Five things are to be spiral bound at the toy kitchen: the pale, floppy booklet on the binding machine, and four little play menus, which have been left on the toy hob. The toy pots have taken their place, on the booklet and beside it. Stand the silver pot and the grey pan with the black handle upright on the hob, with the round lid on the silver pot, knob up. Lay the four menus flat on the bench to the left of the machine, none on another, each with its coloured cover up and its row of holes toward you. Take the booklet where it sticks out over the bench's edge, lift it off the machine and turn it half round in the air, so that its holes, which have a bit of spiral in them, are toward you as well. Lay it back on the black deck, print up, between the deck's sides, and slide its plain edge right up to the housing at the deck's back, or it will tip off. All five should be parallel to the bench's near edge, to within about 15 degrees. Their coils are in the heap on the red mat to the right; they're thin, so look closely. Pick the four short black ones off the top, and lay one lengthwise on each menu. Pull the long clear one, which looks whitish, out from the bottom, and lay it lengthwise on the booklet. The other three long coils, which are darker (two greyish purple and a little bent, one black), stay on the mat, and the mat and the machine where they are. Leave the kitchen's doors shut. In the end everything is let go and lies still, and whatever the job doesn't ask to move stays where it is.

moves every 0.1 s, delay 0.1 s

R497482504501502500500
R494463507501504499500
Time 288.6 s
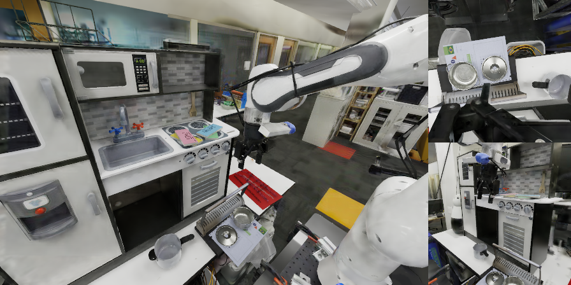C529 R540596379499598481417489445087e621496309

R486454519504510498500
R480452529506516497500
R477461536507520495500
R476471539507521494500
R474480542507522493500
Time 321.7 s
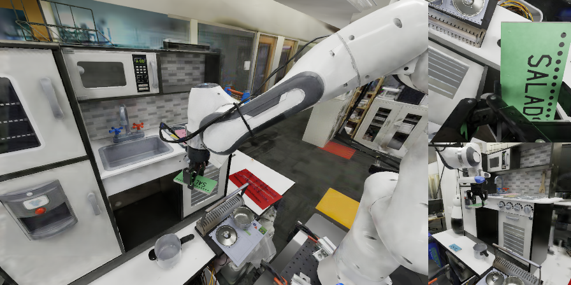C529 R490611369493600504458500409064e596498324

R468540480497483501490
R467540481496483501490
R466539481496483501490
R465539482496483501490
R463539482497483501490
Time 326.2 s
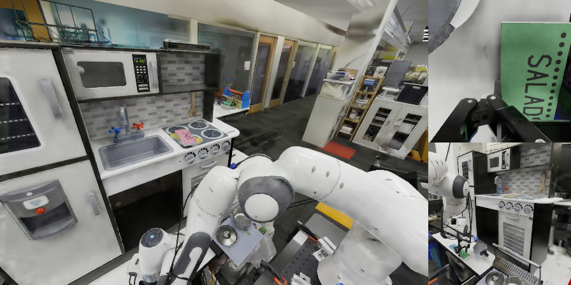C529 R453724329494600493564498423064e535575336

R493508506
R493507506
R493507506
R494507504
R496506503
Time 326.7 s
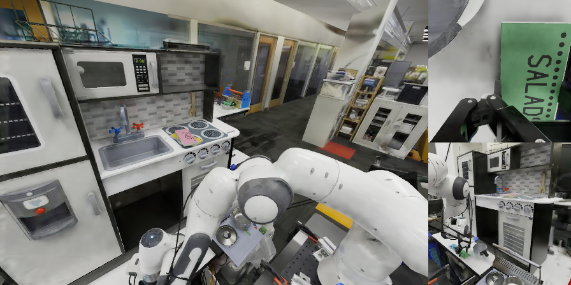C529 R452725330493600493565499424064e535576336

R498504501
hold
hold
R500498500
R500498500
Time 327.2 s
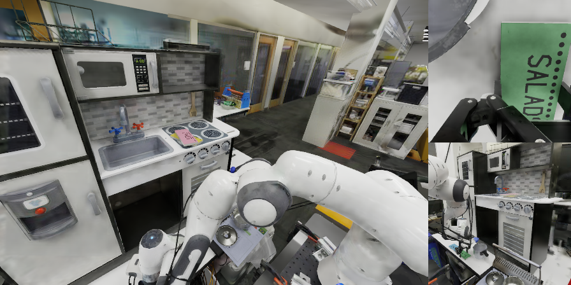C529 R451727330492599493565500424064e535579336

R501498499
R502498499
R502498499
R502498499
R502498499
R502498499
R502498499
R502498499
R502499500
R502499500
R502499500
R502499500
R502499500
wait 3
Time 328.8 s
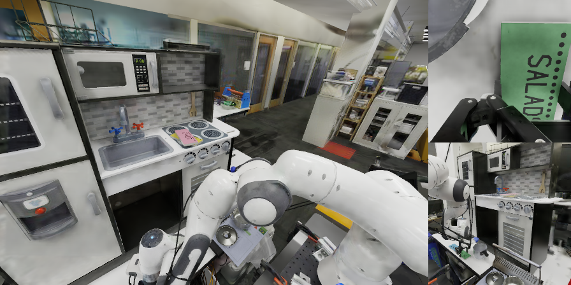C529 R451727330493599493565499424064e535579336

hold
hold
hold
hold
R500500500500500500514
R500500500500500500514
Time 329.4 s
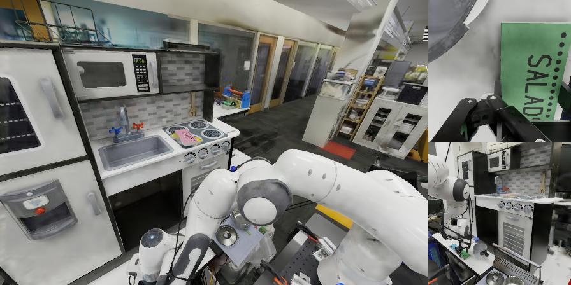C529 R452726330493599493565499424064e535578336

R500499500500500500514
R500499500500500500509
R500481501
R501463502500501500500
R503447511499509502500
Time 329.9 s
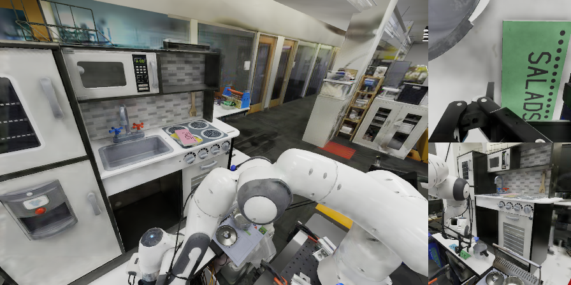C529 R451724330492599493565500424079e536576337

R507437519498516504500
R512440526497522506500
R517447529497526506500
R520457528496528506500
R519464528496528506500
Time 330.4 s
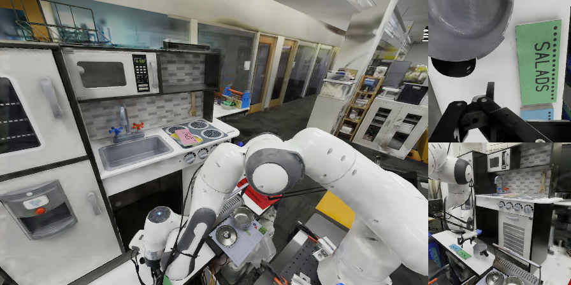C529 R450706338485599493553503415078e539559341

R518471527496528506500
R516475527496528506500
R515482526497526506500
R513488523497524505500
R511493518497520505500
